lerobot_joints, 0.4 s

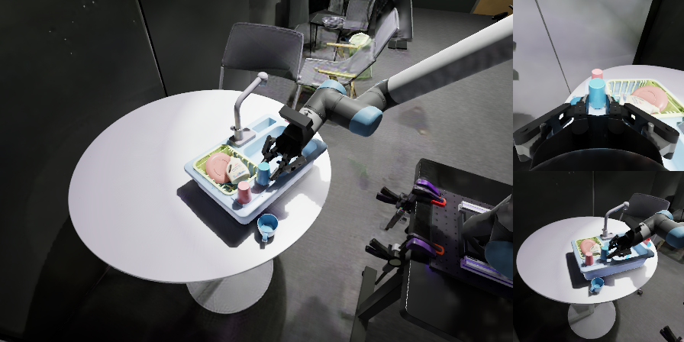R joints -199 -65 114 -137 -28 -91, 618 155 143, 28 84 -47, 95 -33 -3, 34. Camera 436 586 658, 30 -60 -74, -89 -45 0
{"j1.pos": -199.5, "j2.pos": -65.0, "j3.pos": 114.1, "j4.pos": -136.6, "j5.pos": -27.8, "j6.pos": -91.0, "grip.pos": 40}

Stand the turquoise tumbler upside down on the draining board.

{"j1.pos": -199.4, "j2.pos": -64.6, "j3.pos": 114.1, "j4.pos": -136.8, "j5.pos": -27.6, "j6.pos": -90.8, "grip.pos": 1}
